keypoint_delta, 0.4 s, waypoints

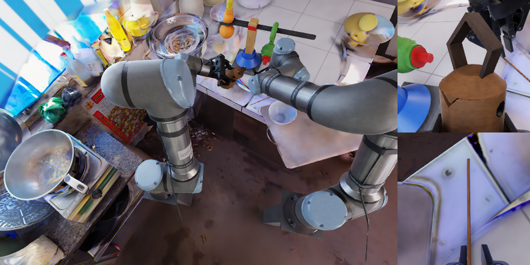R 267 920 632, -1 100 1, -38 -1 93, 18. L 85 833 690, 77 60 19, -5 36 -93, 58. Camera 973, -10 91 41, 99 11 0

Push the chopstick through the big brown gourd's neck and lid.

R500505499500499502503500493 L500500500502486538498514462
